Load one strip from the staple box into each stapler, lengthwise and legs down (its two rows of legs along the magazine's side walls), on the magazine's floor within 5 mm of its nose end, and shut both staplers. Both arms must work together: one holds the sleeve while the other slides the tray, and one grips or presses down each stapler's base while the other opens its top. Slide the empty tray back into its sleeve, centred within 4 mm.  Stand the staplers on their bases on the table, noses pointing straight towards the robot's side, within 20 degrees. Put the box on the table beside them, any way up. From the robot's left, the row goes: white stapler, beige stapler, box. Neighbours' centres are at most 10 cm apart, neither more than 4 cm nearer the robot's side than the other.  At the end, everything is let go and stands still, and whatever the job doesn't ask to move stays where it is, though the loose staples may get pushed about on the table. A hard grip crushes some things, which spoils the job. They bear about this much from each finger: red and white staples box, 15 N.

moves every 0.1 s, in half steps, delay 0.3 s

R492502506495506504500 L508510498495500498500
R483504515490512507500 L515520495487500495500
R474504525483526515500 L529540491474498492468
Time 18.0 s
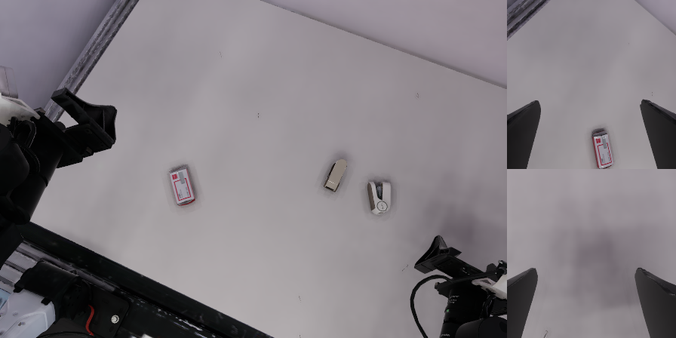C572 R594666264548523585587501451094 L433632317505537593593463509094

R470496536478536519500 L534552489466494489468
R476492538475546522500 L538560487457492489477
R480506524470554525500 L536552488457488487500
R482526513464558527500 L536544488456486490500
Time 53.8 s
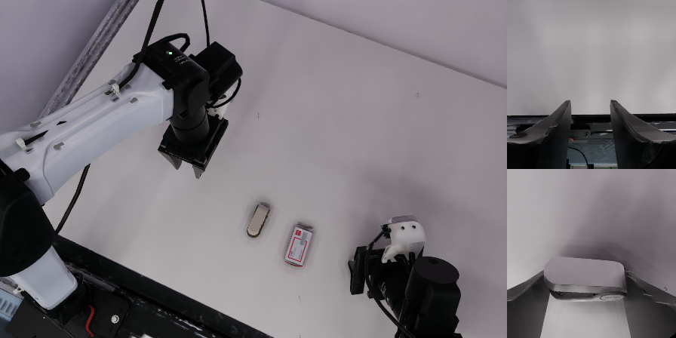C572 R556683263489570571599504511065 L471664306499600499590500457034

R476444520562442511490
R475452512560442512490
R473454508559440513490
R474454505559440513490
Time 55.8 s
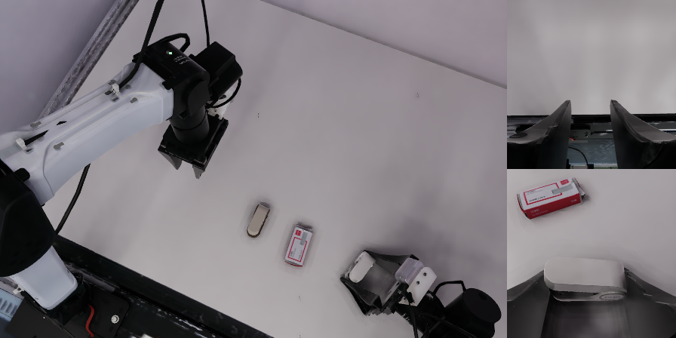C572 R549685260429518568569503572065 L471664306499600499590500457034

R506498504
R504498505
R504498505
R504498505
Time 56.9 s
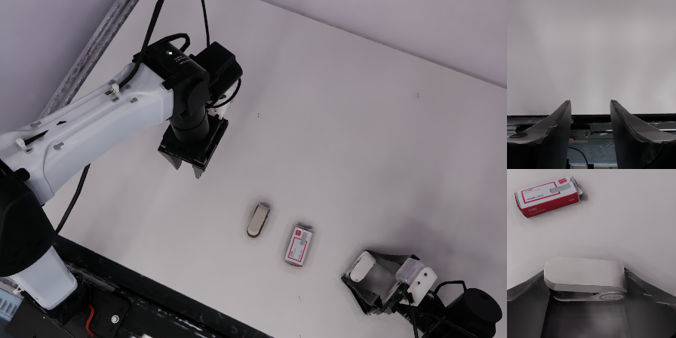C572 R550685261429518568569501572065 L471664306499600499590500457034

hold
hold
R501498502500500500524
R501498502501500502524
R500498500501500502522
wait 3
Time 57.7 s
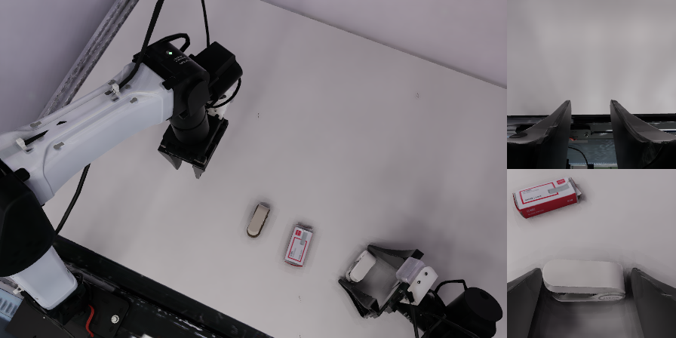C572 R550685261429518568569501572086 L471664306499600499590500457034

hold
R497490497
R497480497
R497462497
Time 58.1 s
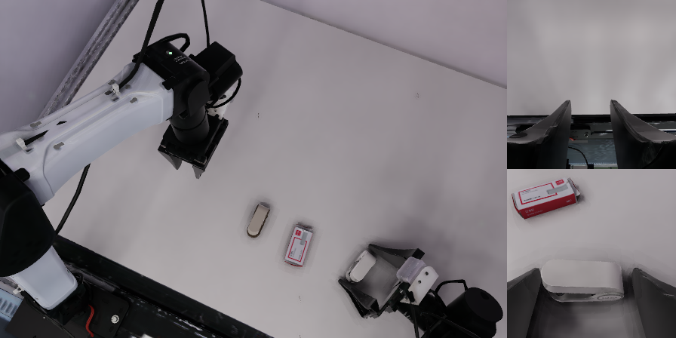C572 R550684261429518568570501572087 L471664306499600499590500457034

R497444497
R494436496498500501500
R489442496495502503500
R485462505488512503500
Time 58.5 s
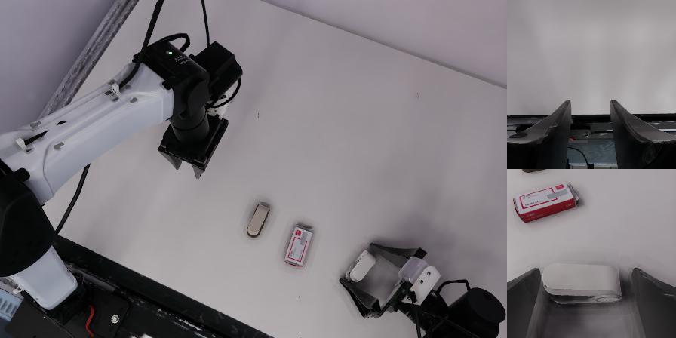C572 R551681262430517569570500572087 L471664306499600499590500457034

R484476512486524502500
R481490522485538500500
R480496524485550500500
R486500526487558500462
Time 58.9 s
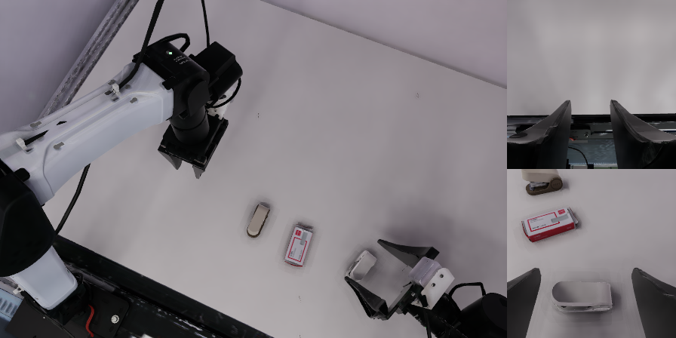C572 R550672262432516571572497570087 L471664306499600499590500457034

R495496531490564498462
R504492529493568494473
R511492524493572494500
R516494515493574494500
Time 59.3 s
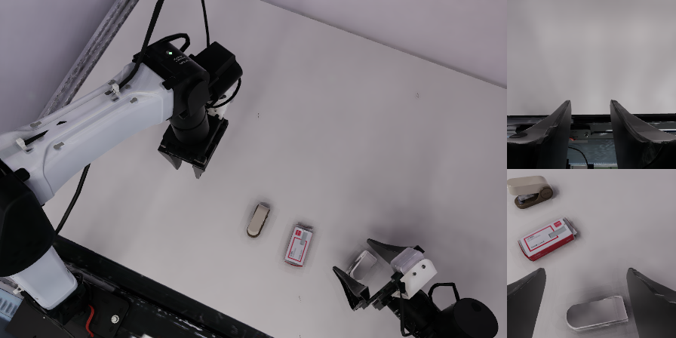C572 R545671264442522578581501559078 L471664306499600499590500457034

R519504507489574496500
R524514495486576498500
R527518487486576498500
R529512482488578497500
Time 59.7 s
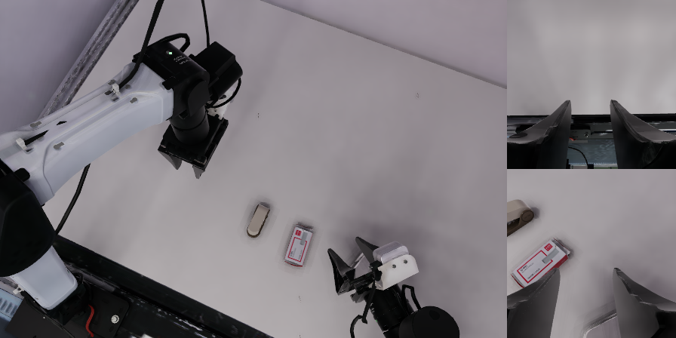C572 R541668268466524591594500535050 L471664306499600499590500457034

R530504479490578498500
R530496479495578498500
R531488477497578499500
R531490468497578499500
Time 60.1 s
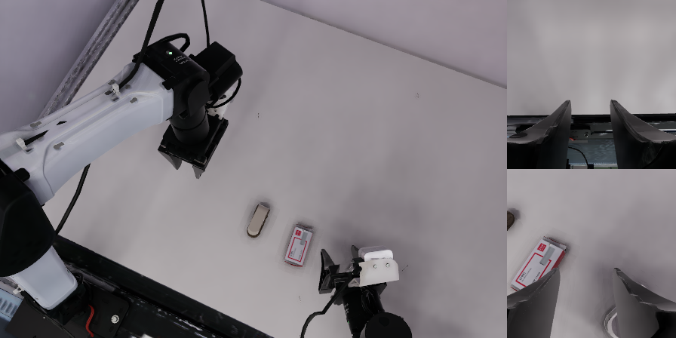C572 R539672266492533594600501508050 L471664306499600499590500457034

R531496457495576498500
R530504446494576496500
R532510437490576493500
R535512429492572493500
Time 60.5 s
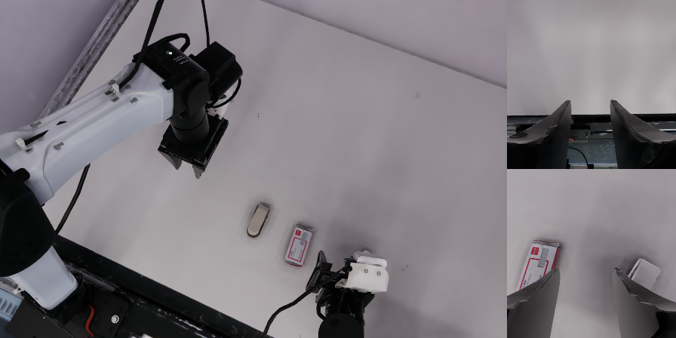C572 R538671264519536591598502479050 L471664306499600499590500457034

R540508424493566490500
R545502431496554486500
R545502440499542483500
R541498450501532484500
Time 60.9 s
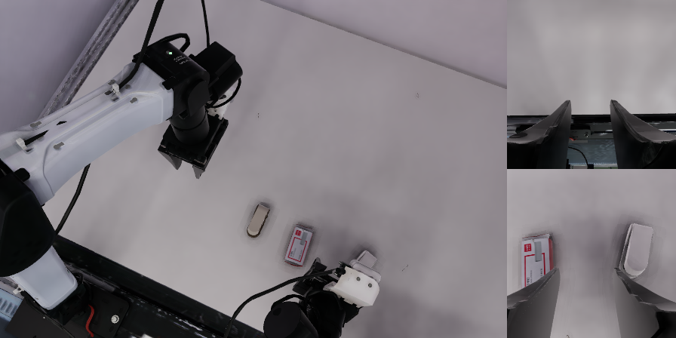C572 R535673258542543580587504451050 L471664306499600499590500457034

R535494462503522483500
R529490476505514482500
R523488487508506483500
R517490494507502481500
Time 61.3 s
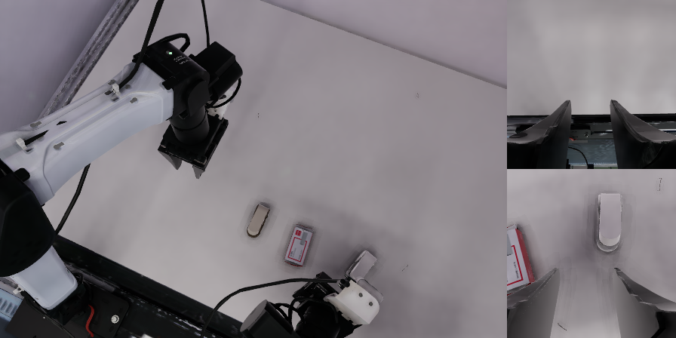C572 R537677252557547567575503434050 L471664306499600499590500457034

R514492496507498481500
R514496496505498482500
R514490496505496482500
R513486499505496482500
